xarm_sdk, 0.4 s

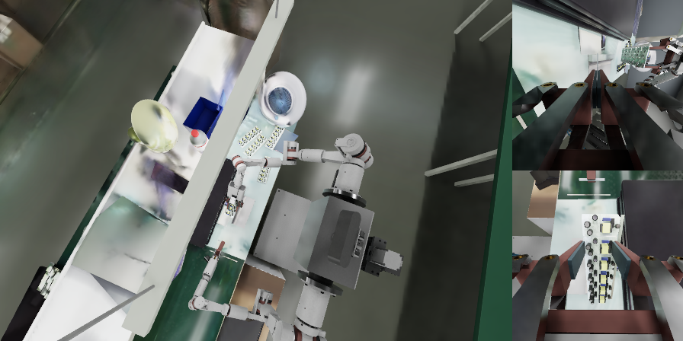R 446 21 155, 0 57 -82, 100 0 0, 41. L 428 225 117, 0 -84 -54, 0 -54 84, 1. Camera 292 60 1418, 8 -23 -97, -93 -36 0
right.set_servo_cartesian([445.6, 20.9, 154.8, -180.0, -34.8, 90.0])
right.set_gripper_position(446)
left.set_servo_cartesian([427.6, 224.6, 116.5, 122.5, 0.0, -0.3])
left.set_gripper_position(6)

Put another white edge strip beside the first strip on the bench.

right.set_gripper_position(0)
left.set_servo_cartesian([415.1, 312.6, 60.7, 134.1, 0.2, -0.1])
left.set_gripper_position(0)
